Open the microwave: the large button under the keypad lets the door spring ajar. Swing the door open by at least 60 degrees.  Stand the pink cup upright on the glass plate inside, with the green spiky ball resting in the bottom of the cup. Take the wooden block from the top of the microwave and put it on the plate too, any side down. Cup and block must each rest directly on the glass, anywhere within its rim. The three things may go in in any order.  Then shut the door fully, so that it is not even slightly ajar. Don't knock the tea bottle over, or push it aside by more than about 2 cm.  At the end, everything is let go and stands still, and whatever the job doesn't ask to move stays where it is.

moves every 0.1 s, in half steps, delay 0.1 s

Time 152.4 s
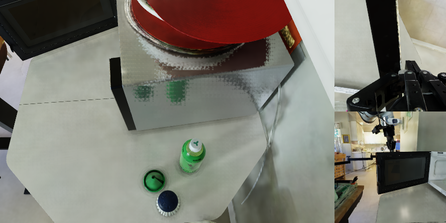C564 R377617416514599509463496593000e268510360

R520512405491500501500
R529512400491500501500
R523512414493500502500
R530512417493498502500
R540514419492498503500
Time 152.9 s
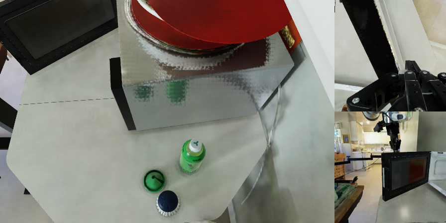C564 R383617402515599509463497593000e269510360

R551514415492498503500
R545514430492498503500
R551516430492500503500
R558516430491498505500
R565516427491498505500
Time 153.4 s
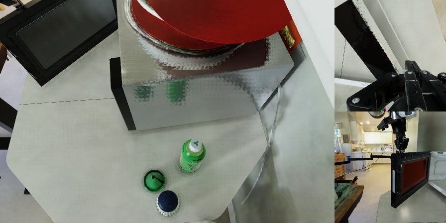C564 R392617391515598509463497593000e274509360

R555514438491498505500
R561516438491500505500
R566516442493498506500
R574514439494498504500
R561514449494498504500
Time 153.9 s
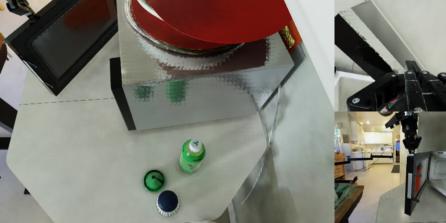C564 R405617381515599508463499593000e284508362

R566516453496500505500
R570516459498500506500
R580516461498500506500
R566516468497500507500
R570516470497500507500
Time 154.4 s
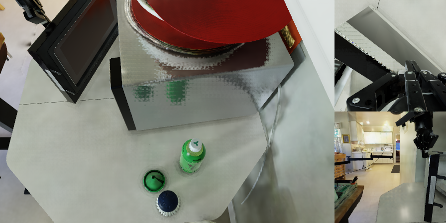C564 R418617373517598506463500593000e296509365

R575516474499500508500
R581514474501498509500
R565514478500498511500
R568514481500498511500
R570514485500500511500
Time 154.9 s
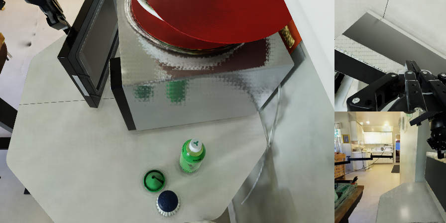C564 R433617369518598506463502593000e309512368

R572514487500500511500
R570514491500500511500
R565516493502500512500
R559516497502498512500
R555514498502498512500
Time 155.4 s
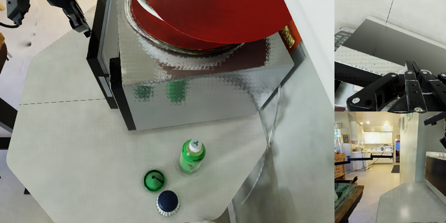C564 R447617367518598505463502593000e321517370

R549514500502498512500
R547512501502500512500
R549510502502500507500
R552510503
R556510505
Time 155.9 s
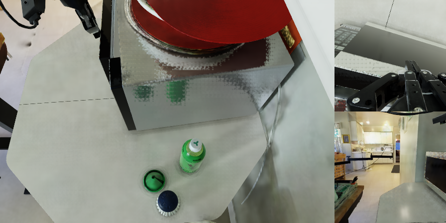C564 R452617367513599505462500593000e328521372

R556512505
R558512506
R554512506
R549512506
R555510507
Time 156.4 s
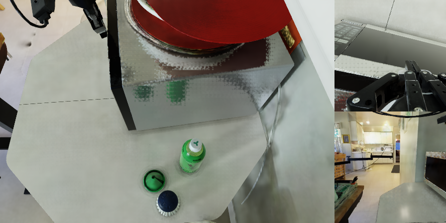C564 R456618367511599505462500593000e332523372

R555510507
R562510507
R567510509503502493500
R574510510503502493500
R580510510502502490500
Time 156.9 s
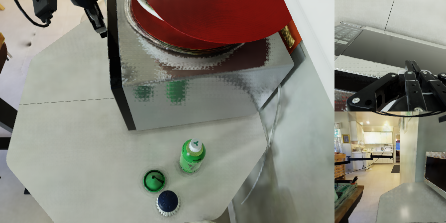C564 R455617367508600505462498592000e333524372

R582510511502502490500
R582510511503502488500
R582510511501502486500
R582510511501502486500
R582510511502502484500
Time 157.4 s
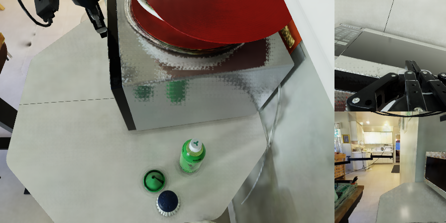C564 R455617367506600505462498592000e334525372

R582510511502502484500
R582510511502502484500
R582510511502502484500
R582510511502502484500
R554508506502502484500
R527506502502502484500
R498496499502502484500
R470486495501502486500
R444476491503502488500
R421440488500500494540
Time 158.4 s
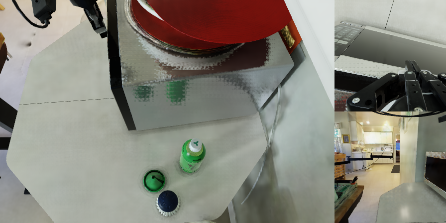C564 R455617367512599506463499593000e330522371

R403408490501500498540
R403404490499498502540
R404412492500500504540
R420450496499500508540
R435484496498502510540
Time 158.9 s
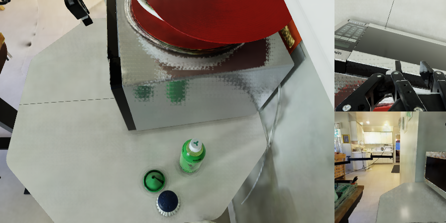C564 R447599365518598507462500592039e318515369

R449510497497502512540
R456522498497502512535
R460520497496502511526
R464516499496502511517
R468510500497502507508
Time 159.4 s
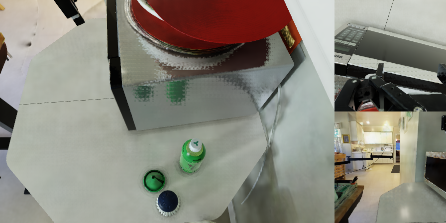C564 R444600364515599506462500592084e315514368

R477502504
R485498505
R492496503
R497496501
hold
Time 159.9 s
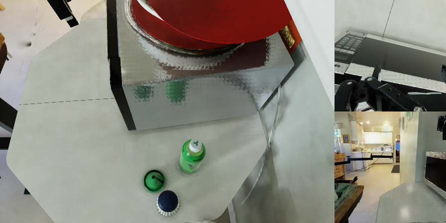C564 R440600365513599506462500593083e313513368

R503502499
R505502498
R505502498
R505502498
R505502498
R505502498
R505502498
R505502498
R505502498
R505502498
R504502500
R504500500
R506500500
R506498500
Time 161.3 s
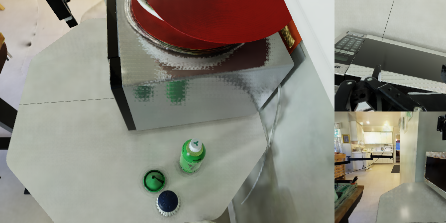C564 R440600365513599506462500593083e313513368

R506498500
R504498500
R504498500
hold
hold
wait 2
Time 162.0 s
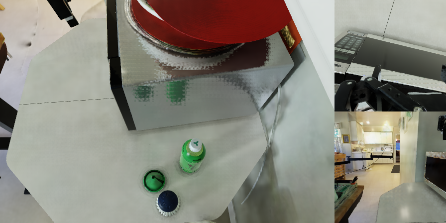C564 R441600365513599506462500593083e313513368

hold
hold
hold
hold
hold
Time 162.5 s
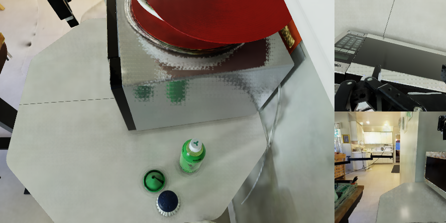C564 R441600365513599506462500593083e314513368

done
